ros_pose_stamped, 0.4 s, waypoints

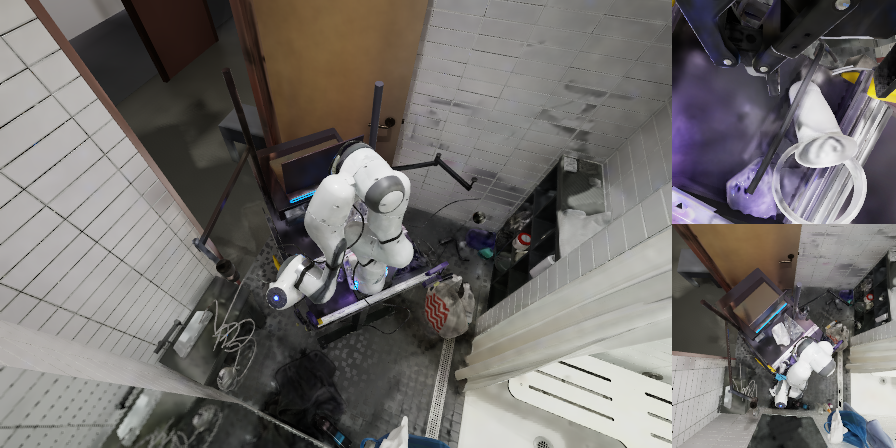R 72 254 110, 37 -37 -85, 88 44 19, 74. Camera -405 338 1276, 50 -22 -84, -42 -91 0
pose: {position: {x: 0.0723, y: 0.2545, z: 0.1103}, orientation: {x: 0.528, y: 0.805, z: -0.053, w: 0.265}}
gripper: {position: 0.0740}

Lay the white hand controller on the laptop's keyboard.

pose: {position: {x: 0.0987, y: 0.2231, z: 0.0351}, orientation: {x: 0.523, y: 0.800, z: -0.075, w: 0.284}}
gripper: {position: 0.0733}
